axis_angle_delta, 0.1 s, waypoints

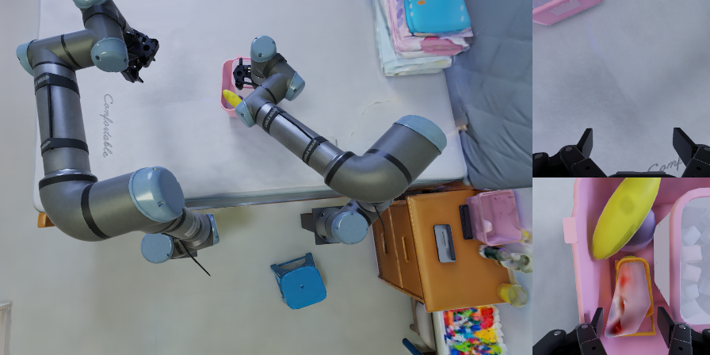R 552 -66 139, 0 0 -100, 99 -16 0, 62. L 611 335 276, 0 1 -100, -88 47 1, 87. Camera 90 -6 1091, 13 -5 -99, -9 -100 4

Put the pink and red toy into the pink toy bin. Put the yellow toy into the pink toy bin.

right position: 0.0 0.0 8.3; rotation: 0.13 -0.10 0.99 0.5; gripper: 7.9
left position: 0.0 0.0 0.0; rotation: -0.85 -0.14 0.50 0.5
